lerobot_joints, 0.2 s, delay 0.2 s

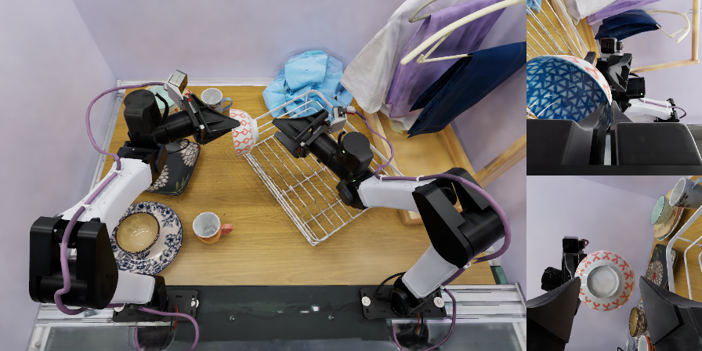R joints 30 98 42 63 -13 78, 376 -6 233, 73 68 12, 23 -9 -97, 69. L joints -7 82 53 23 54 -70, 350 105 288, 48 -88 -7, -21 -19 96, 4. Camera -111 42 853, 49 -1 -87, -1 -100 0
{"right_j1.pos": 29.9, "right_j2.pos": 97.9, "right_j3.pos": 42.0, "right_j4.pos": 62.9, "right_j5.pos": -13.4, "right_j6.pos": 77.9, "right_grip.pos": 80, "left_j1.pos": -7.2, "left_j2.pos": 82.0, "left_j3.pos": 53.2, "left_j4.pos": 23.2, "left_j5.pos": 54.1, "left_j6.pos": -69.6, "left_grip.pos": 5}

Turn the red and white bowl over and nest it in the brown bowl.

{"right_j1.pos": 26.2, "right_j2.pos": 77.6, "right_j3.pos": 34.8, "right_j4.pos": 48.3, "right_j5.pos": -20.0, "right_j6.pos": 65.6, "right_grip.pos": 88, "left_j1.pos": -2.2, "left_j2.pos": 75.2, "left_j3.pos": 61.6, "left_j4.pos": -15.7, "left_j5.pos": 57.2, "left_j6.pos": -40.5, "left_grip.pos": 0}
